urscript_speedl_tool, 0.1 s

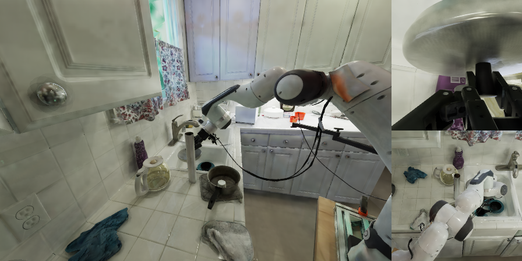R -74 424 767, -73 64 -23, 29 -1 -96, 23. Camera 530, -2 36 93, 100 6 0

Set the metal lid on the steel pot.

speedl(in_tool([0.036, 0.072, -0.110, -0.07, 0.01, -0.06]), a=5)
rq_move(254)
